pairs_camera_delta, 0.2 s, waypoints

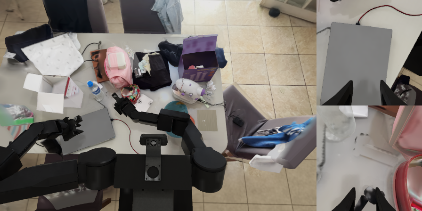R -258 -21 1203, -53 -28 80, 70 -68 22, 26. L -410 122 974, 38 10 92, 48 83 -29, 34. Camera 1172, 0 -32 -95

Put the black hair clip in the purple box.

R: position x=+5 y=-1 z=-14 rotation rx=+0.1 ry=-0.2 rz=-0.1 grip=-4 | L: position x=+0 y=+0 z=+0 rotation rx=+0.0 ry=+0.0 rz=+0.0 grip=+1
